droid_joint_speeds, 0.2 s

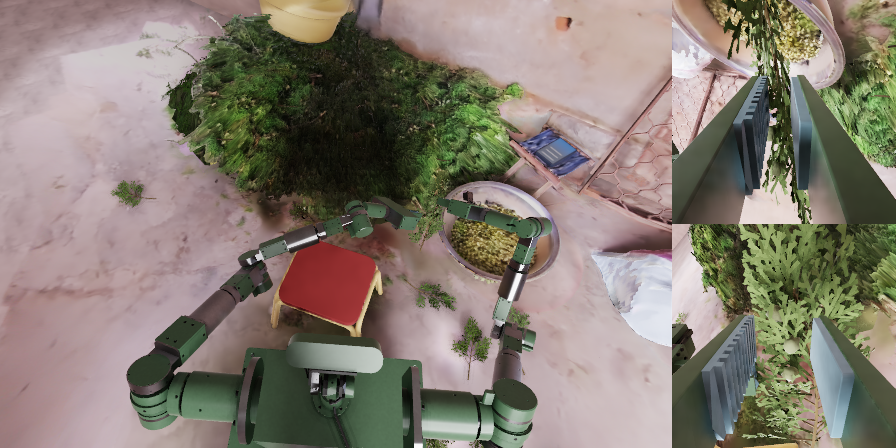R joints 146 -67 -86 -85 58 95 10, 645 -327 397, 64 57 -52, 29 -80 -53, 30. L joints -153 -109 157 -58 -47 44 151, 628 -245 339, 35 -76 -55, 73 59 -35, 12. Camera -128 -4 1405, 55 2 -84, 7 -100 2

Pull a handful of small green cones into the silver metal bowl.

[0.02, 0.00, -0.01, 0.02, 0.02, 0.01, -0.01, 0.65, 0.00, 0.00, 0.00, 0.00, 0.00, 0.00, 0.00, 1.00]
